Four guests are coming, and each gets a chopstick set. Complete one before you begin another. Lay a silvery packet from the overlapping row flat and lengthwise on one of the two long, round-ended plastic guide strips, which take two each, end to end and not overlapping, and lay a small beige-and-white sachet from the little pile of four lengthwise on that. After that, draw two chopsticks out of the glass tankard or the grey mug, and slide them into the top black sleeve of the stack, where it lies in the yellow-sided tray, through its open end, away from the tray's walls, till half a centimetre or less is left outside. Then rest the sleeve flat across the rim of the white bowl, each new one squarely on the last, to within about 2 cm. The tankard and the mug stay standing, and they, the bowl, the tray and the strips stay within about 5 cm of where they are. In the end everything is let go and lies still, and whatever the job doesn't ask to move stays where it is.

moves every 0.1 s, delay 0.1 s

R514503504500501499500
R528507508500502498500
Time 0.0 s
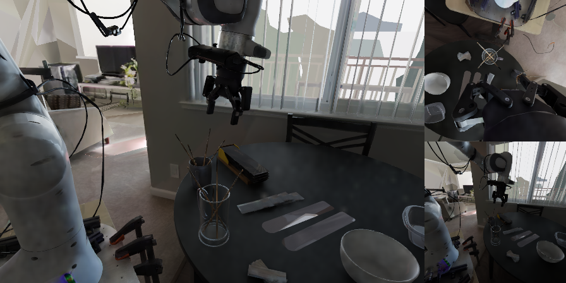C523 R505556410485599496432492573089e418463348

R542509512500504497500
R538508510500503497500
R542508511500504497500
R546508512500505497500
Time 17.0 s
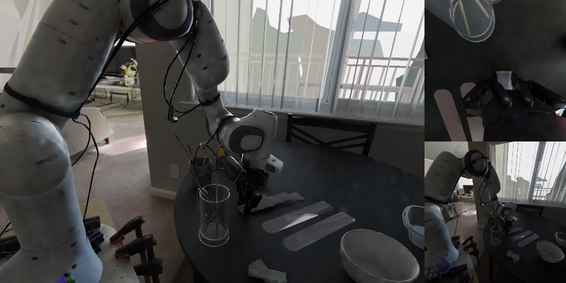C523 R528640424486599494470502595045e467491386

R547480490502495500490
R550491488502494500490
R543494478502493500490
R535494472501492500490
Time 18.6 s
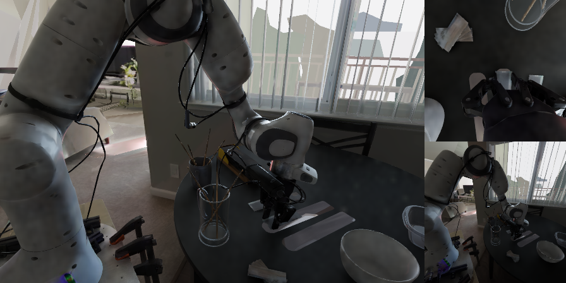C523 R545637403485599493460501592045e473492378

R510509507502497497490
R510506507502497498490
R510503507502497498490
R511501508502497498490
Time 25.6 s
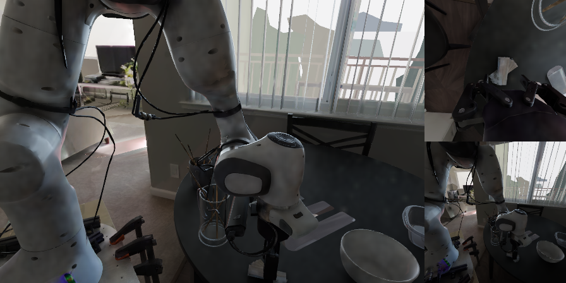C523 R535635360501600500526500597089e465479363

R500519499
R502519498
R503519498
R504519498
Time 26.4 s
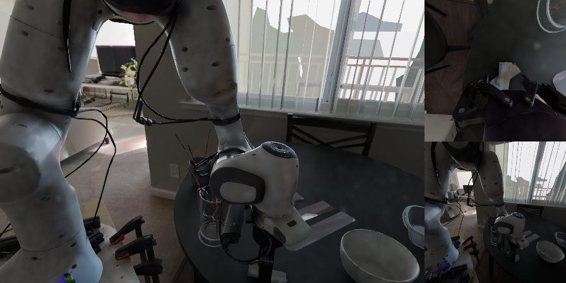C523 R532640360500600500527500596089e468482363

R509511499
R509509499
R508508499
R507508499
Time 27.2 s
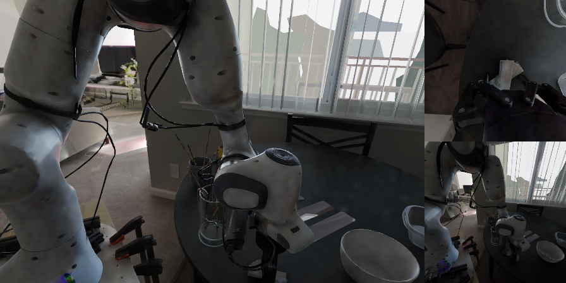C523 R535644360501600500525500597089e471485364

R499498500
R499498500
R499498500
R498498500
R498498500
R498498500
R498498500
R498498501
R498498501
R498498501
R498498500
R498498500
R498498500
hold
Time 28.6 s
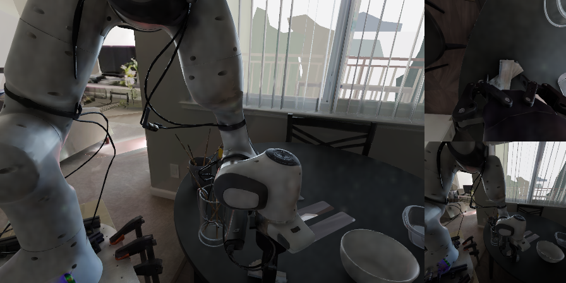C523 R535643360501600500525500597089e471485364

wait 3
R501502500
R501502500
R501503500
R501504500
R501505500
R501505500
R501506500
R501507499
R501508499
R502508499
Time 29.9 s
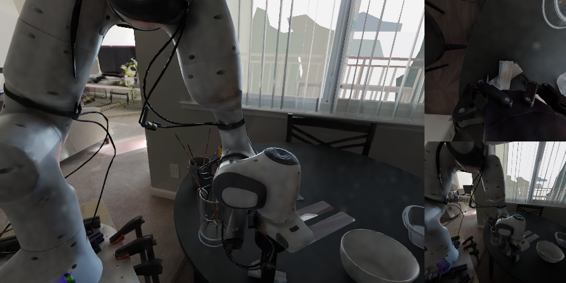C523 R534643360501600500526500597089e471484364

R502509499
R502509499
R502510499
R502511498
R503511498
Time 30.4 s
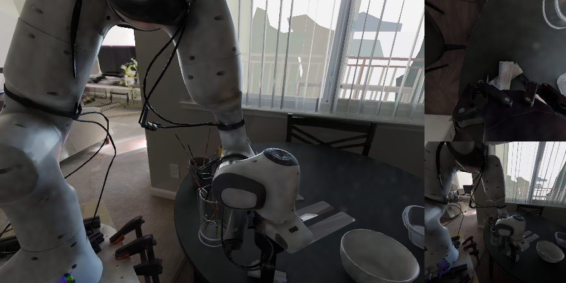C523 R534644360501600500526500597089e471484363

R503511498
R503510498
R500500500
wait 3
R502491499
R503482499
R503483499
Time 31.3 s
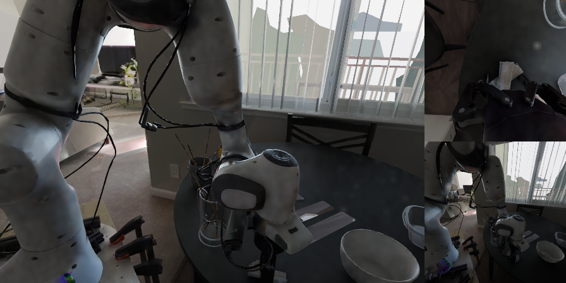C523 R534643360501600500526499597089e471484363

R500486500
R497492500
R495497499
R495500499499499503500
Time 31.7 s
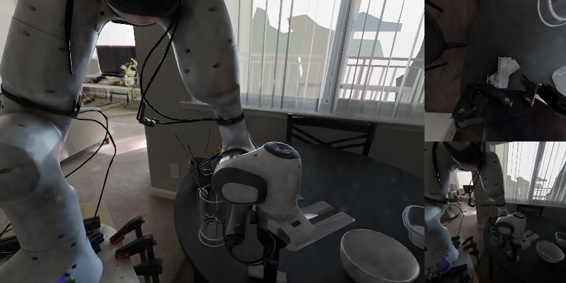C523 R536640360503600501526499597089e469482363

R496500499499499503500
R498500499
hold
hold
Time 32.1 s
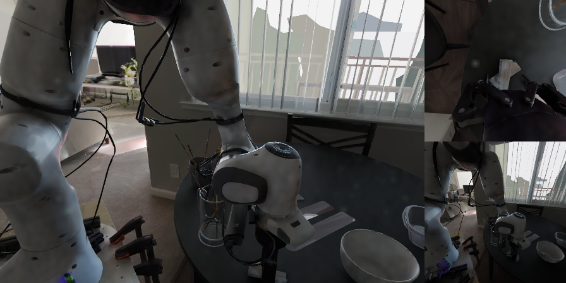C523 R534640360501600500525500597089e468482364

R502499501
R502500501
R502500501
R502500501
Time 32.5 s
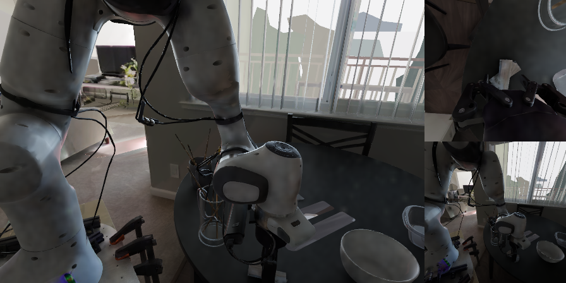C523 R534639360500600500525500597089e468482364

hold
hold
hold
hold
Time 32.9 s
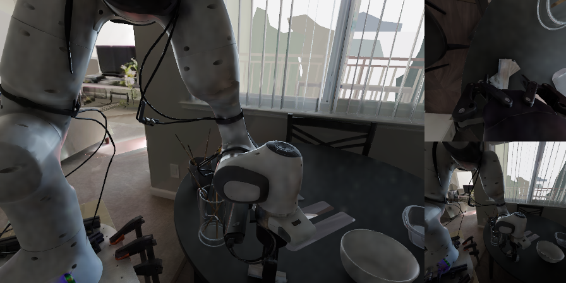C523 R535639360500600500525500597089e468482364

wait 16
R500501500500500500460
R500501500500500500460
R501501500500500500460
R501501500500500500460
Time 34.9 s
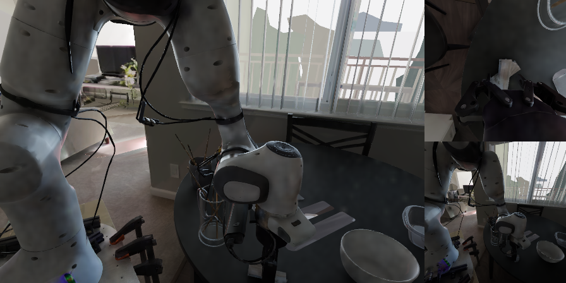C523 R534640360500600500525500597071e468482364

R501500500500500500460
R501500500500500500460
R500500500500500500469
R500500500500500500478
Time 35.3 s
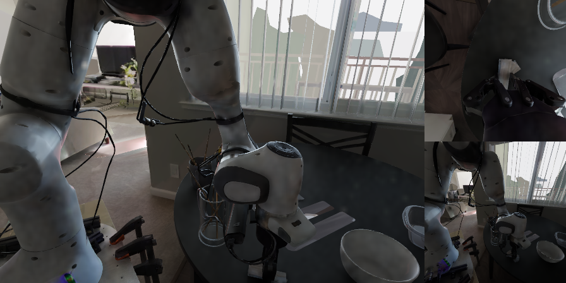C523 R535640360500600500525500597034e468482364

R498501500500500500487
R498501500500500500487
R498501500500500500487
R498501500
R498501500
R498501500
R498501500
R498501500
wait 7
R498493500
R498486500
R510478502500495500490
R523471503500489500490
R534474514500486500490
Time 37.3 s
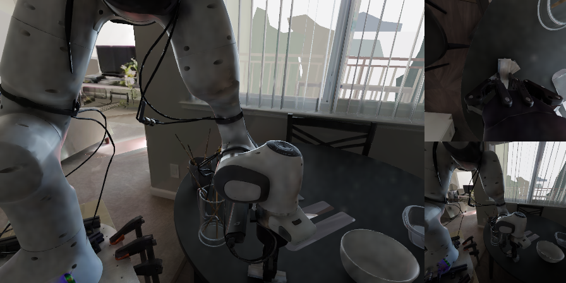C523 R535639360500600499523501597030e468482364

R542480523501484500490
R543488528501483500490
R539492536500482500490
R534494540500482500490
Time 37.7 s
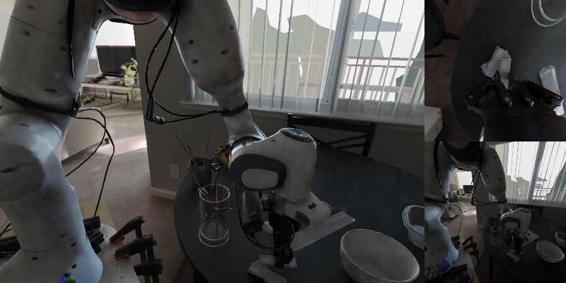C523 R543634367501600500510500600030e468482365

R531494544500482500490
R524494533500486500490
R523491533500486500490
R522489535499486500490
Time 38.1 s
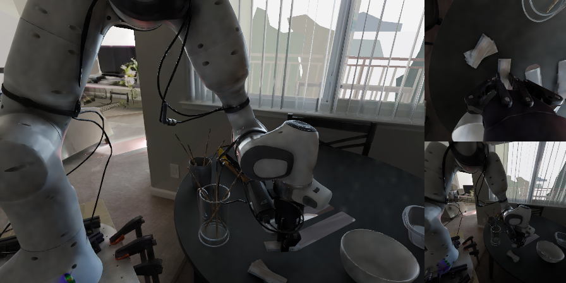C523 R549634379501600500495500600030e469484369

R523487541500484500490
R520488533500487500490
R520490535500486500490
R520491536499485500490
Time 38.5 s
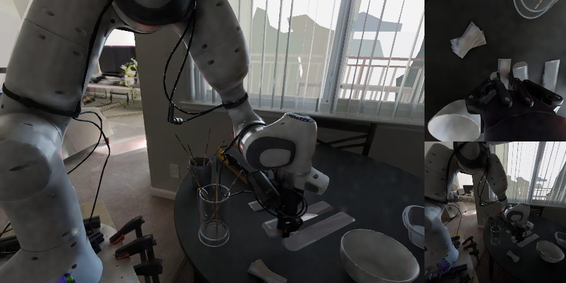C523 R552632390501600500483500598030e470486372

R522491540499484500490
R520492533499487500490
R519498530499488500490
R518503525499489500490
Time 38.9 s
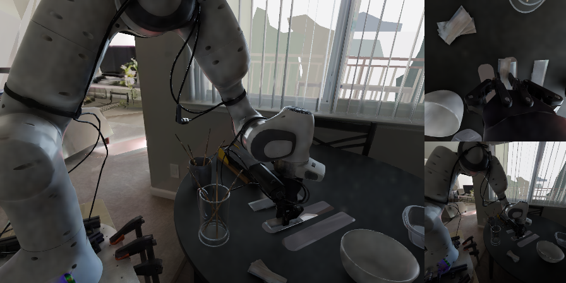C523 R554631401501600500471500596030e471488375

R517506522500489500490
R517507520500490500490
R516505517500491500490
R515504511499493500490
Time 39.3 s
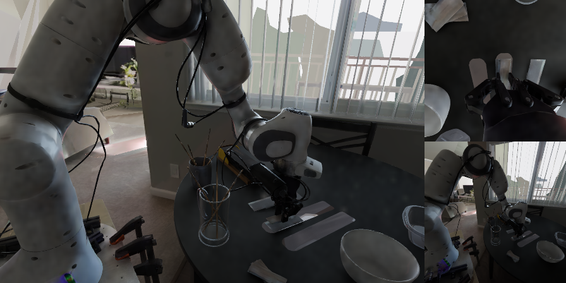C523 R555634407501600500463500593030e473491377

R514503506499495500490
R512503503499496500490
R511503502500497500490
R511502502
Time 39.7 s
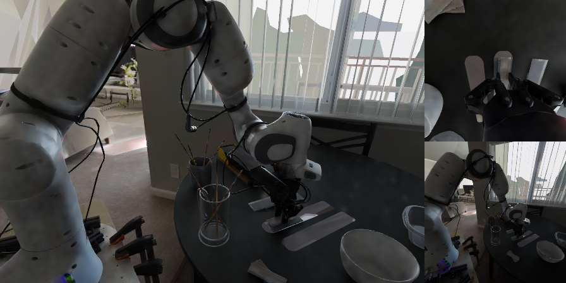C523 R556638409500600500460500592030e475494379

R512501503
R512498503
R512496503
R512495503
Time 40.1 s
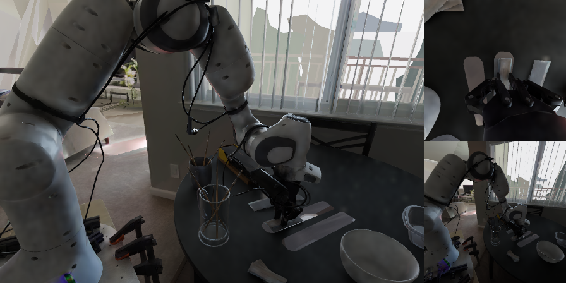C523 R556640409499600499460501592030e475495379

R512495503
R512495503
R510495502
R507496501
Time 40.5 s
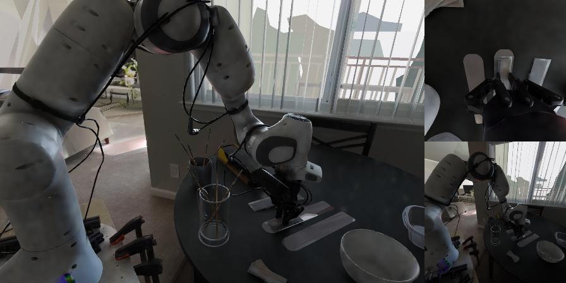C523 R558639409500600500459501591030e476496379

R503498499
hold
hold
R498500500
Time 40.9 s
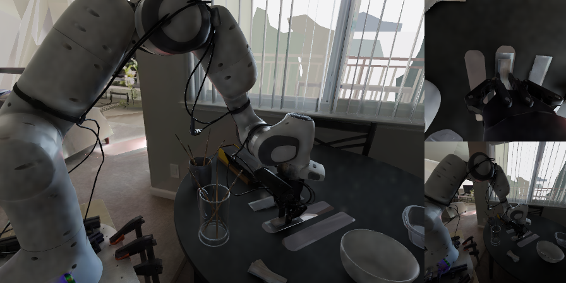C523 R559638409501600500458500591030e476496379

hold
hold
hold
hold
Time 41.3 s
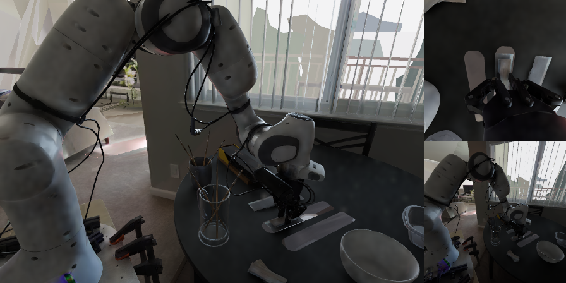C523 R559639410500600500458500591030e476496379

hold
R500499500500500500514
R500499500500500500513
R500492500500500500513
R500485500500500500505
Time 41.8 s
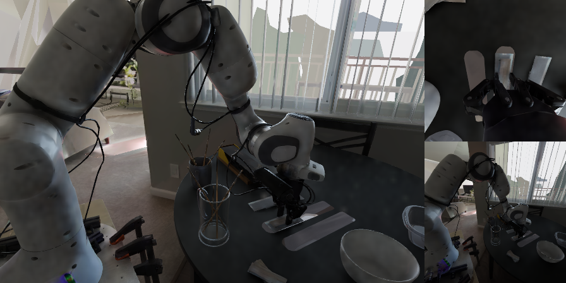C523 R559639410500600500458500591040e476496379

R500467499498504497500
R499450498497508495500
R497431497496513491500
R492419497495517489500
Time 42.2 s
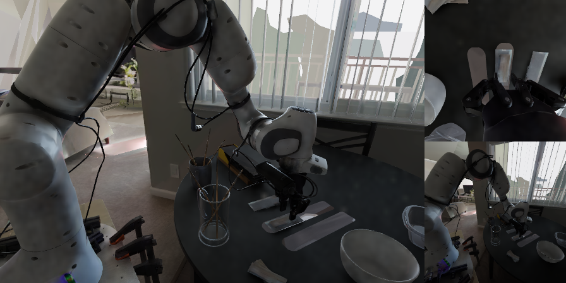C523 R562632410503600499461502592043e473493378

R480414497495519488500
R471414497496520488500
R455421496497520488500
R442428494498520488500
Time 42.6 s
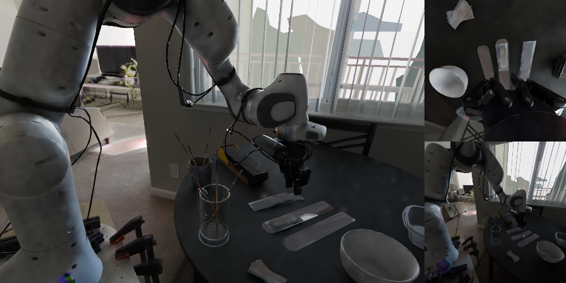C523 R562608410515598492477511597043e460481377

R448452494500514491500
R440458494501514491500
R435460493502515490500
R427457493502517488500
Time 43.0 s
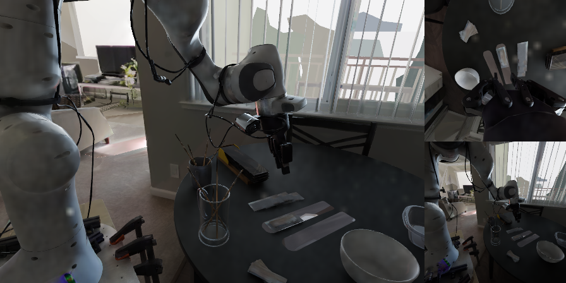C523 R551591409525596486493516598043e444470369

R438467497503513492500
R434466498504513491500
R443473497504511492500
R449479498504509493500
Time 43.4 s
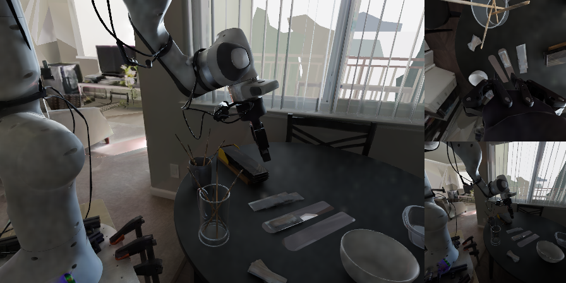C523 R537580408534592481508517598043e432464357

R456485499504507495500
R463490499504505496500
R469493500503504497500
R473495501503503498500
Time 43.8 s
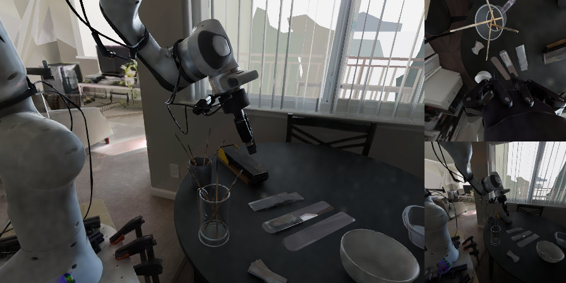C523 R528575407538590480515515598043e424463348

R476496501502503498500
R478497501502503498500
R479498501502503498500
R479498502502502498500
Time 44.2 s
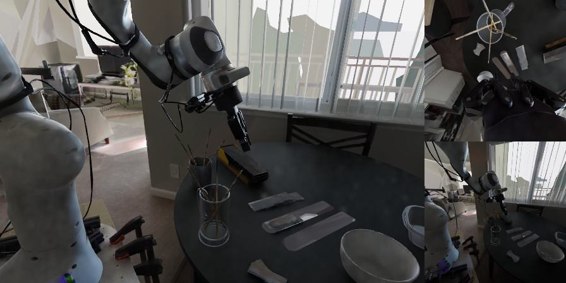C523 R524573406540589479519514597043e421463344

R481499502503502499500
R484500501
R487501501
R488503501
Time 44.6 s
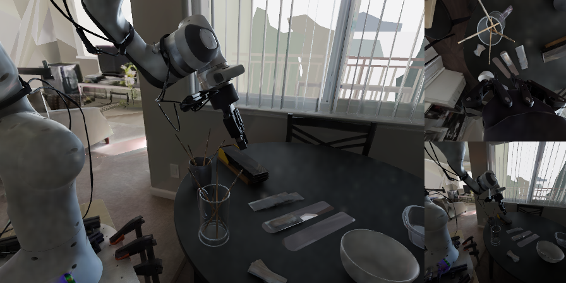C523 R522571406541589479520513597043e420463343

R488503501
R489504501
R490503502
R492501503
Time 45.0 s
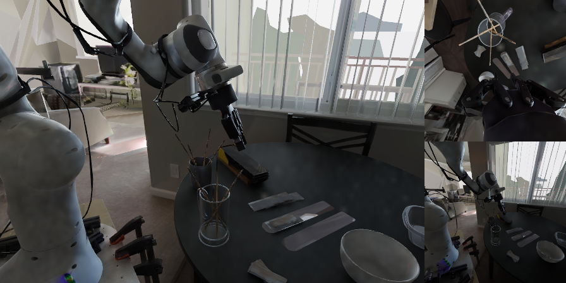C523 R520572406540589479521513597043e419463342

R495501503
R499500502
hold
R502501501
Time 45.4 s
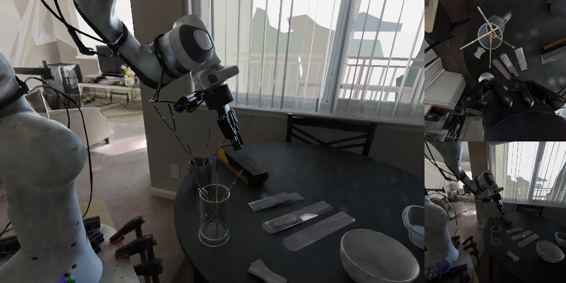C523 R518572406540589481521512597043e418463340

R502501501
R502501501
R502501501
R502501502
R502501502
R502501501
R501501501
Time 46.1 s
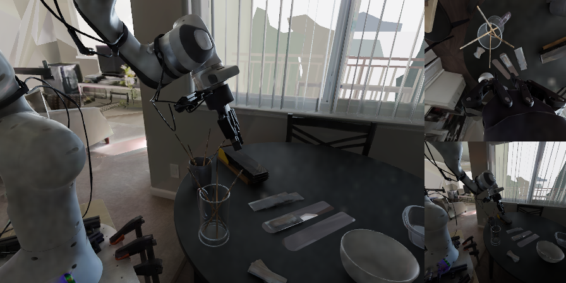C523 R519572406540590481521511597043e418463340

hold
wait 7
R497508489
R492517479
R488524471
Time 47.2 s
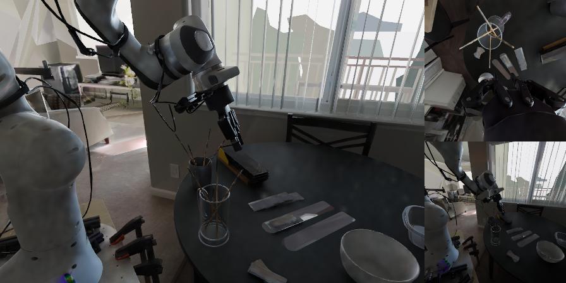C523 R519573406540590481521512597043e418463340

R486531469
R486531471
R488528475
R490524480
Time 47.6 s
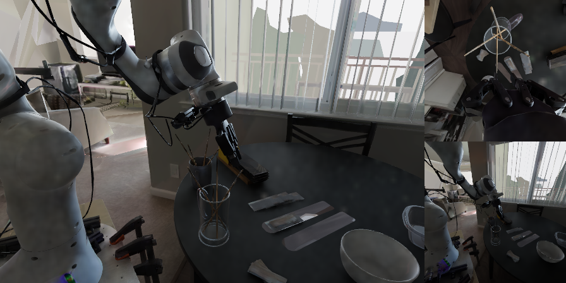C523 R517582399540589480520513597043e419463340

R492516486
R495515490
R497514492
R499515493
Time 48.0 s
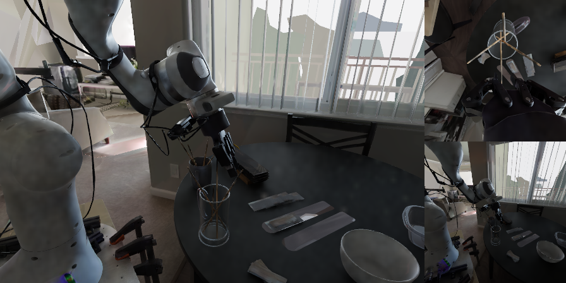C523 R515587395540590481520512597043e419463340

R499515493
R499514494
R499514494
R499513494
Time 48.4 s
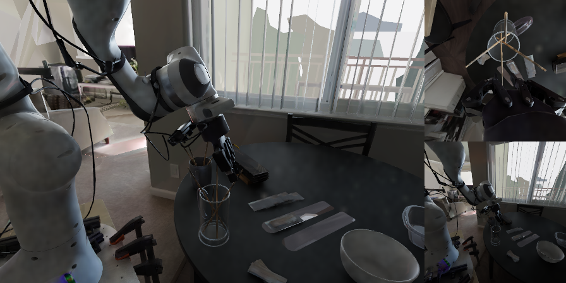C523 R515590395540590481520512597043e420463342

R499511494
R499508494
R499505495
R499503495
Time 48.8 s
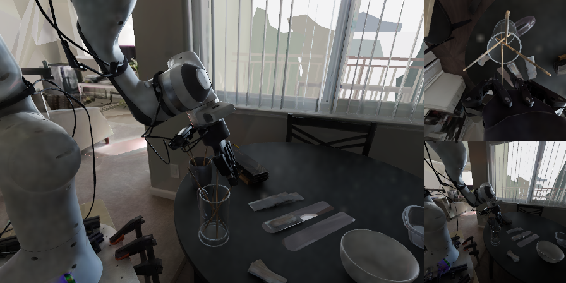C523 R516593394540590481520512597043e422463344

R499502495
R498502496
R498501497
R498500499
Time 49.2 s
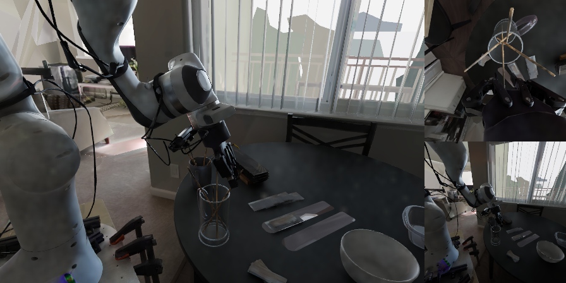C523 R516593393540590481521512597043e422463344

R498499501
R499499501
R499499501
hold
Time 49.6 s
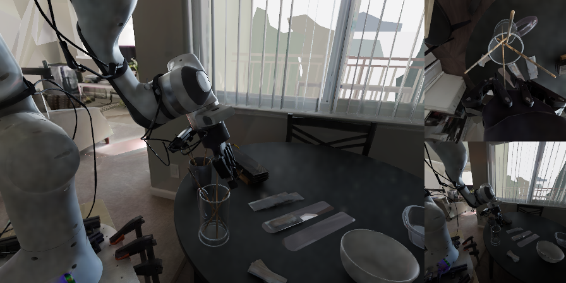C523 R515594393540590481521511597043e422463344

hold
hold
R499499500499500500460
R499499500499500500460
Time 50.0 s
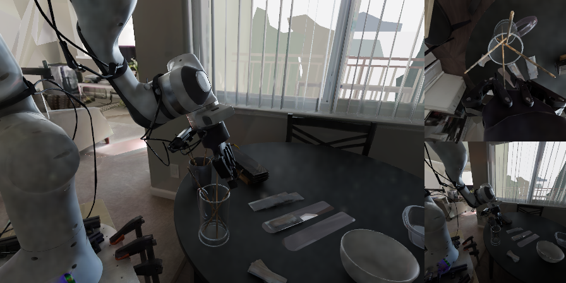C523 R515594393540590481521511597041e422463344

R499499500499500500461
R500499499499500500471
R500499498499500500480
R500499498499500500489
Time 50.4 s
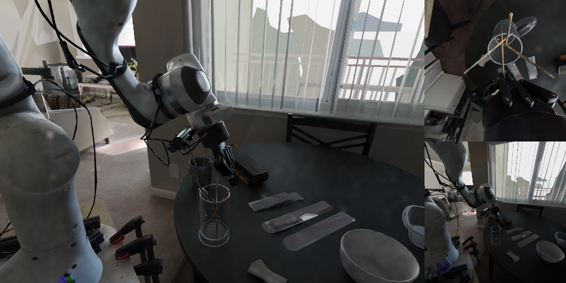C523 R515594394540590481520511597008e422463344

R500499498
R500499498
hold
hold
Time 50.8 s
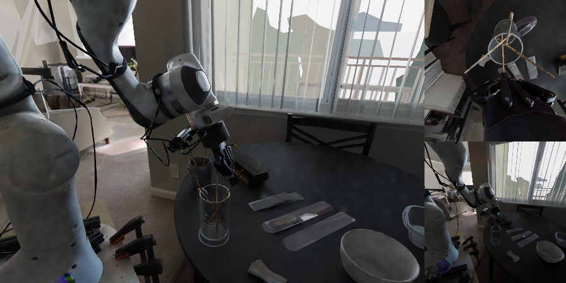C523 R515593393540589481521512597005e422463344

hold
hold
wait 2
R506488501
R511475501
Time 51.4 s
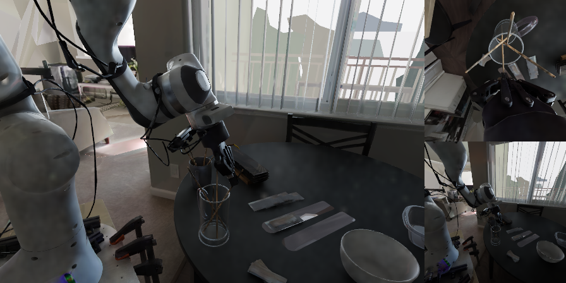C523 R515593393540589480521512597005e421463344

R521454501
R528438502
R533428504
R533425505
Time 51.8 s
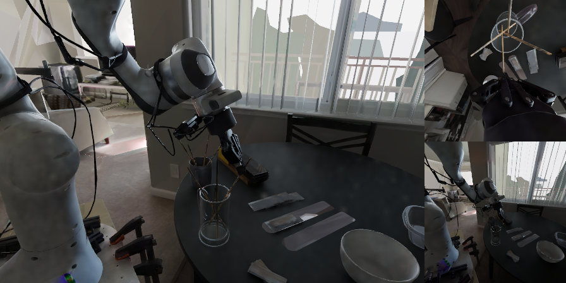C523 R521581392541589479521513597005e418463340

R533426505
R533428506501500503496
R538449511501500503496
R543470515501499503496
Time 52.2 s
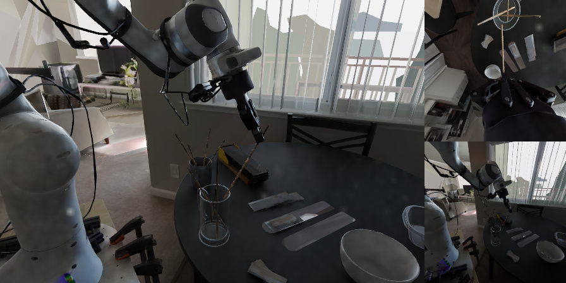C523 R531558392543588479522512597005e414464335

R538491516501499504496
R537515518500499504496
R537531521500500504496
R539540524
